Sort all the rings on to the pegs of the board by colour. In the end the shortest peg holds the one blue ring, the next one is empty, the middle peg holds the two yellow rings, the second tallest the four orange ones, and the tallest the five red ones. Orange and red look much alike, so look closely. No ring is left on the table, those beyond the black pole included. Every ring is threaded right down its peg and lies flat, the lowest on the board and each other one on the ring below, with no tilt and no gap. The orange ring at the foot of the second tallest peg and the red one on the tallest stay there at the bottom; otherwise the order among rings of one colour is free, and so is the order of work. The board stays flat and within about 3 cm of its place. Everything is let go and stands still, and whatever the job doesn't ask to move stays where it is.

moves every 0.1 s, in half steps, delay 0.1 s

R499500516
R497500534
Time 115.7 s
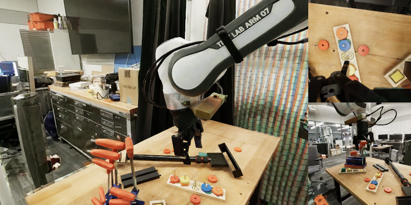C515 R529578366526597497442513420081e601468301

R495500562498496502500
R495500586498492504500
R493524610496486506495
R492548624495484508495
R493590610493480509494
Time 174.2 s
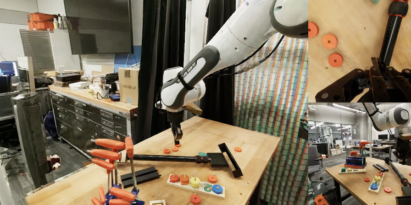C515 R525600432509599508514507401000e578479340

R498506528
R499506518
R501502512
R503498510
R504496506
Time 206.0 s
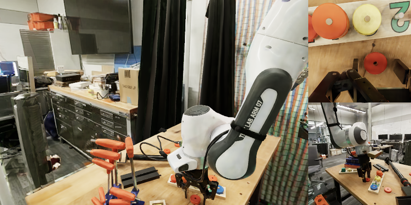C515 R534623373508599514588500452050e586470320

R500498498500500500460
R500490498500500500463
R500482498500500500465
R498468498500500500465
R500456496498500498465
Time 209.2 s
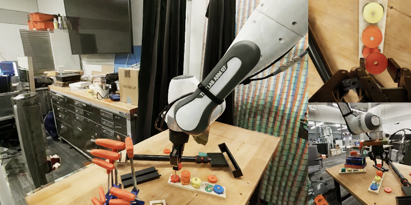C515 R520604394501599511463510408035e587470320

R491510507
R494506505
hold
hold
R502496498
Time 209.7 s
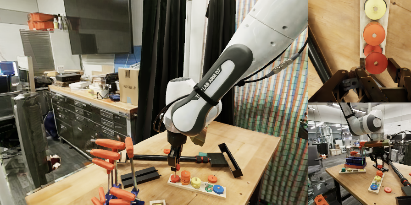C515 R519606396501600510463509408035e585471323

R502496496
R502496496
R504496496
R504496496
R504496496
R504496496
R504496496
R506498500
R510502501
R510504501
R510506501
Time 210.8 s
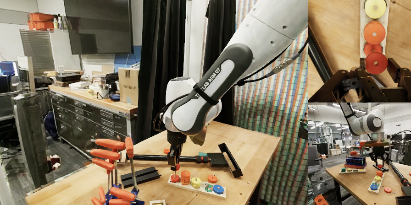C515 R519606396500600510462509408035e585471323

R506506498
R506506498
R504508498
R502508498
R502508500
R502508500
R500508502
R500508502
R500508504
R498510504
R498510506
R496510506
R496510506
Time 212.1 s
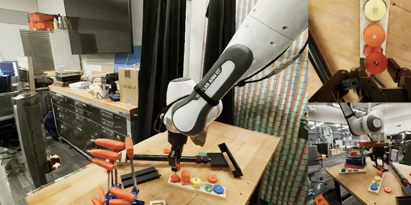C515 R519607396501600510462509408035e585471323

R495510508
R497512508
R497514508
R498512506
R497510508
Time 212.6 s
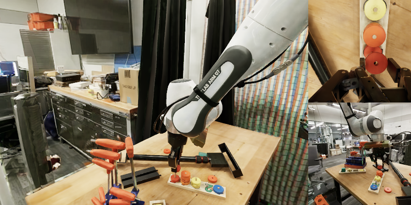C515 R519608396500600509462509408035e585472324

R497508508
R497508508
R497508508
R497508508
R498508506
R500508504
R498502504
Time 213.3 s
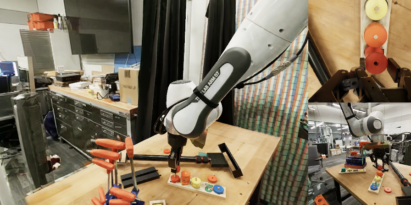C515 R519609396500600510462509408035e584472324

R498496504
R500494504
R500494502
R500494500
R500496498
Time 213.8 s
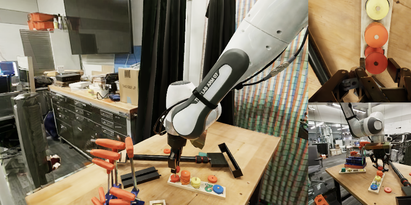C515 R519609397500600510462509408035e584472325

R500496498
R502498496
R502498496
R502498496
R500498496492498497490
R498498498484498499490
R496502496480500496490
R494508496478502494490
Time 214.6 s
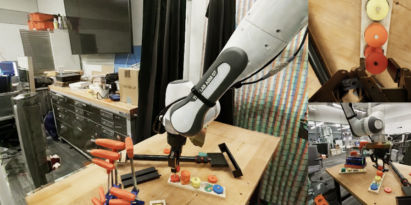C515 R519608397501600507464507407035e583472325

R494518496481502490490
R494526498485502489490
R494532498489502491490
R496536498491500493490
R496536500494500496490
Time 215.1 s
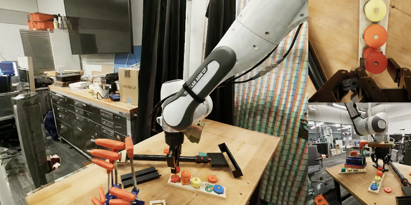C515 R519610396507600499464501407035e581474329

R498534500
R498534500
R496534502
R496526502
R494520504
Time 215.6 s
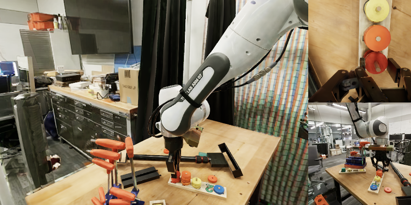C515 R519615396509599496465500406035e579476332

R494514505
R494510505
R494510505502504502514
R494508505502504502509
R494508504502504502521
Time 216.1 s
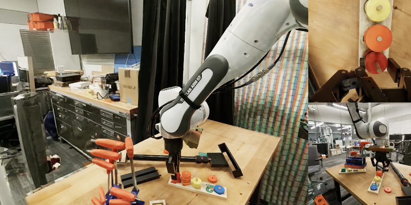C515 R519616396510599496465500406037e578476333

R496504504502502502516
R496488502502502502510
R498472500
R500450498
R504430496
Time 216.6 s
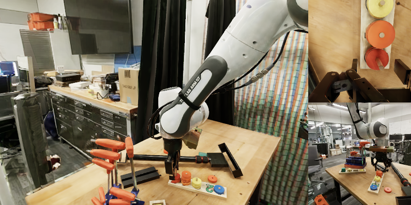C515 R518616397508600497464500407056e578476333

R523406492498488498500
R539390489496474496500
R573396490496452494511
R603410492496438494511
R627438494496426494516
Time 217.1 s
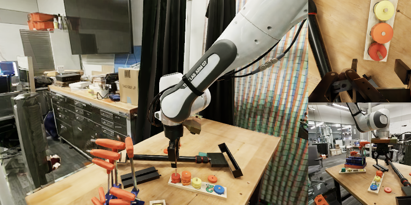C515 R521603399509600500477502403061e583473326

R641462489499420492508
R646480486499416492506
R642488483499414492500
R638504485500418494500
R635516489500420496500
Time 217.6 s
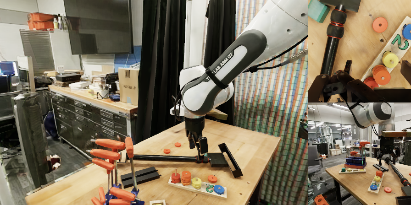C515 R543598402514599504526500403074e592469318

R604560482500434498500
R572596478500448500500
R534610473500466500500
R510612475500480500500
R499590482498490500500
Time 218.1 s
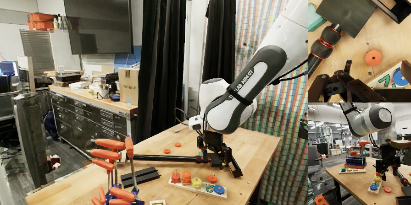C515 R558610400513599509556500417074e595469318

R497570490
R500546496
R502530500
R504518502
R504512504
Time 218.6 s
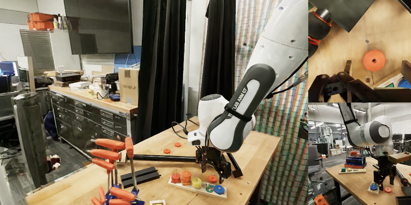C515 R557622398513599508560499420074e589472328

R506506504
R506502504
R506498504
R506498504
R506498504
R504498504
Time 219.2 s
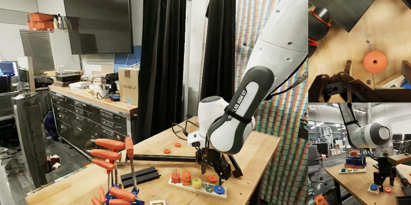C515 R557623398513599509559499420074e589472329

hold
hold
hold
hold
hold
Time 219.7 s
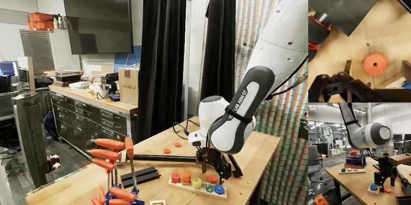C515 R558623399513599509559500419074e589472329

hold
hold
hold
hold
R500498498500500500460
R498500498500500500460
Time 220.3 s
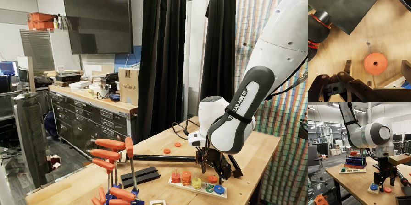C515 R557623399513599509559500419073e589472329

R498500498500500500460
R498500498500500500460
R500500498500500500460
R500500498500500500460
R500490498500500500463
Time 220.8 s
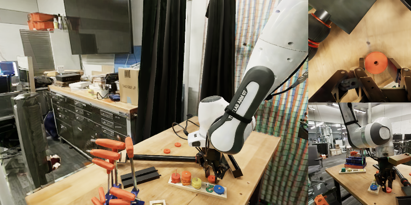C515 R557623399513599509559500419036e589472329

R500482498500500500465
R502466500500500500465
R506452500500500500465
R512432499
R516416497
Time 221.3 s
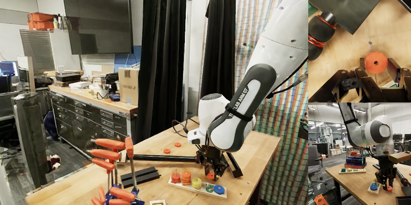C515 R557620400512599510558501419035e590471326

R512390497498504502490
R508370497498510504490
R471382490497530508490
R435400483499548512490
R406436474499566514490
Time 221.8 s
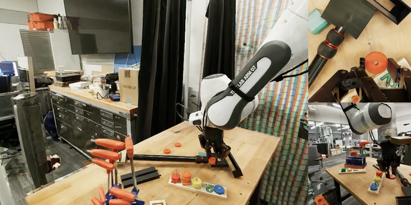C515 R557602402511599511549504413035e597468314

R390466471499576516490
R386488471499582516490
R388500475499586518490
R384512476499586518490
R379520480499584518490
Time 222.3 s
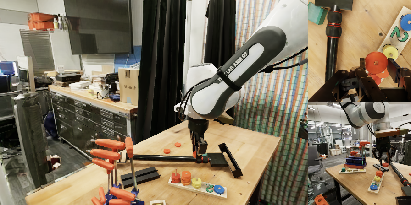C515 R538595398506599511503511401035e595468311

R389532487499568516490
R400542490497554514490
R430548494497536510490
R452552498497524508490
R472544500498514504490
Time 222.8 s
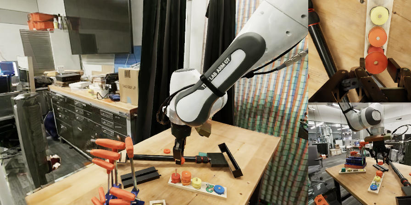C515 R522600396502599511465511407035e589469317

R484538501498506502490
R488526501
R490520501
R490514501
R492510501
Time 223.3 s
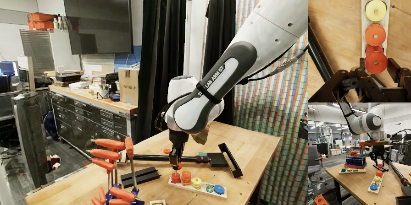C515 R520605396501599510461510408035e586471321

R492508501
R492506501
R492506501
R492506501
R494506502
R496506500
R498504502
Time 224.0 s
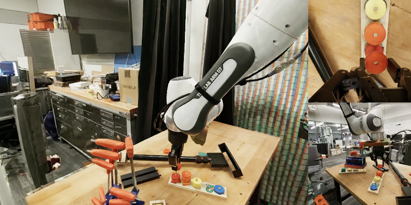C515 R519606396501600510461509408035e586471322

hold
hold
hold
hold
hold
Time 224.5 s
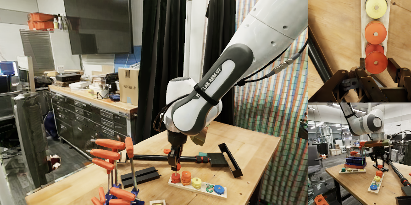C515 R519606396501600510461509408035e585471323

hold
R504500494
R505502492
R507502493
R507504493
R507504493
R507506493
R504506494
R504508494
R504508494
R504508494
R504508494
R504506496
R504506496
R504506496
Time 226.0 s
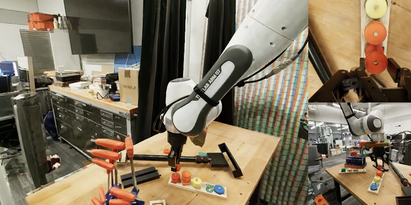C515 R519607396501600510461509408035e585471323

R502506498
R502504498
R500504500
R500504500
R500508500
R500510500
R500510500
R500510500
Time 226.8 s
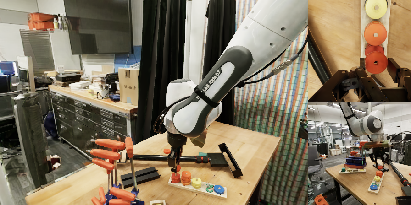C515 R519607396501599510461510408035e585472324

R500510498
R500510498
R500510498
R500510498
R502510498
R502510498
R502510498
R502510498
R502510498
R502510498
R502510498
R502502498
R500492498
R502490496
R504488494
R504490494
R504490494
R504490494
R504490494
R504490494
R504490494
R504490494
R504490494
R504490494
R504494494
R504496496
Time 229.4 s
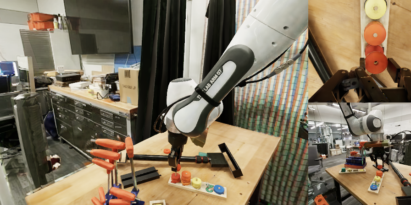C515 R519606396500599511461510409035e585471323

hold
hold
hold
hold
hold
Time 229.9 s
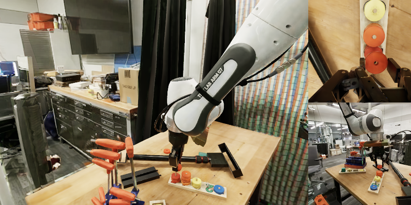C515 R520606395501600510461509408035e586471322

hold
R496504502
R496508502
R496508502
R496510502
R496512502
R496512502
R496512502
R496512504
R494512504
R494512505
R491508507
R489506511
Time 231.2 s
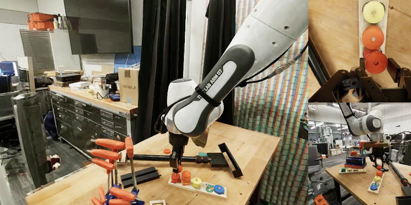C515 R520607394502600509461509408035e585471323

R489504513
R487502513
R489504513
R489506513
R489506513
R489506513
R489506513
R489506513
R491508511
R493508509
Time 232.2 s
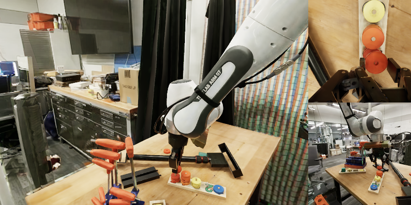C515 R520608395501600509462509408035e585472323

R498508506
R500508502
R502508500
R502504498
R502494500
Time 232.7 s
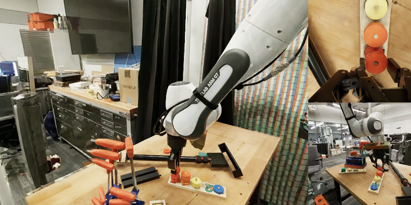C515 R519609396501600510462509408035e584472325

R502494500
R502494500
R502494500
R502494500
R502494500
R502494500
R500494498492500499490
R496494496484500501490
R495498494478498498490
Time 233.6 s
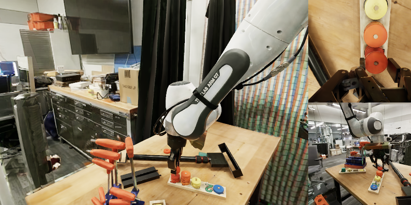C515 R519609396501600509461509408035e584472325

R493504493476496494490
R495514494481496490490
R492522495483496489490
R494528496487496491490
R494530496489496493490
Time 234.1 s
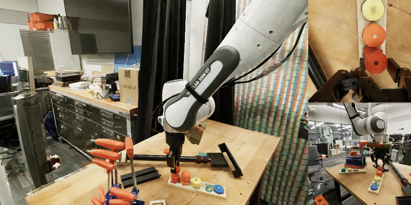C515 R519610396505600500460502408035e582473328

R496530494492496495490
R496528494494496496490
R498520496496496498490
R496514496
R496508496496498500514
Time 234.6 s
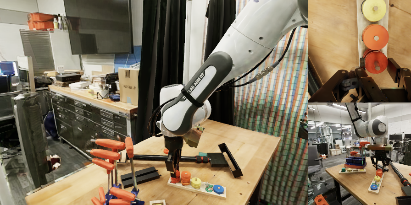C515 R519614396508600498461501408035e580475331

R496504498498498500509
R496502498498498500521
R496502498498498500516
R496488496498498500510
R496474496
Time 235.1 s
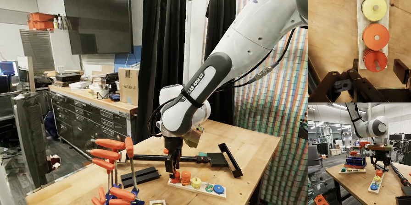C515 R518614396508600497461501408055e580475332

R498450500
R500430502
R499418534496498498505
R499412562496498498505
R497432608496500498512
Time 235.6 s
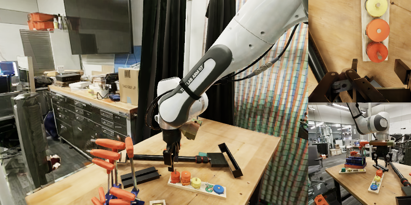C515 R517606399509600498461501408059e580475331

R498456642494500498508
R495482664492500495511
R492504678491500493505
R485522683493498493500
R481532685493498493500
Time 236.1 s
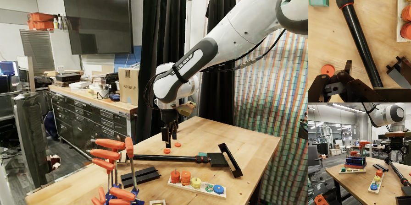C515 R518597424511599497459502409074e578481341

R480568667493498493500
R480598649495498494500
R482616601494496496500
R485620559496496498500
R490596529
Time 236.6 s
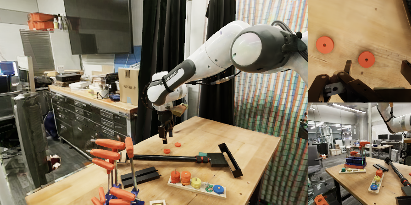C515 R516610450514599495458501409074e569499360

R491570517
R493542515
R493526511
R495518510
R495514510
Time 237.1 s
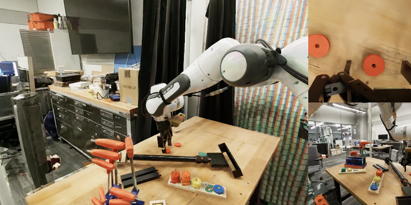C515 R516622452515599493458500409074e566507365

R495510508
R497508508
R497506508
R497506508
R497506508
